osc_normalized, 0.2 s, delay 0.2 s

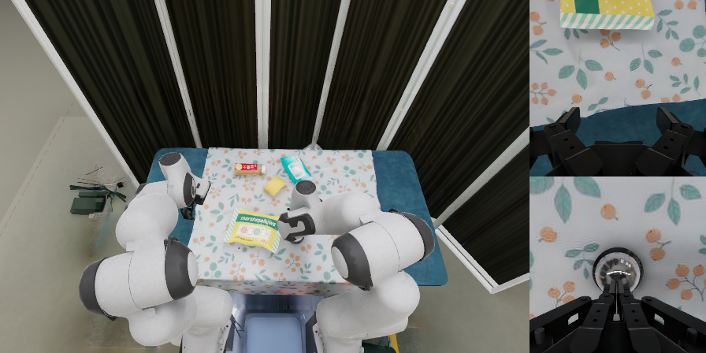R 380 -94 81, -1 0 -100, -100 -6 1, 1. L 394 328 189, -1 -7 -100, -98 19 0, 85. Camera -155 23 1248, 56 3 -83, 5 -100 0

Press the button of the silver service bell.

[-0.003, 0.000, -0.037, 0.000, 0.000, 0.000, 1.00, 0.000, 0.000, 0.000, 0.000, 0.000, 0.000, -1.00]
